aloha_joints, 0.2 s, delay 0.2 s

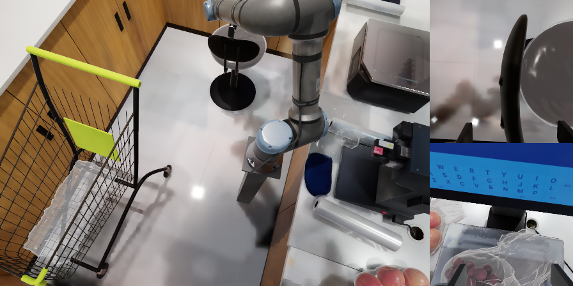R joints -71 -54 -112 -76 81 16, 380 -385 411, 48 1 -88, 1 -100 0, 87. L joints 35 -120 -94 -54 90 -54, -262 934 47, -1 3 -100, 2 100 3, 88. Camera -113 -96 1048, -9 39 -92, 97 23 0
[0.615, -2.092, -1.642, -0.948, 1.562, -0.942, 1.00, -1.243, -0.943, -1.961, -1.331, 1.419, 0.273, 0.99]

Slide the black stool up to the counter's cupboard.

[0.602, -2.110, -1.605, -1.000, 1.570, -0.972, 1.00, -1.243, -0.943, -1.961, -1.331, 1.419, 0.273, 0.99]
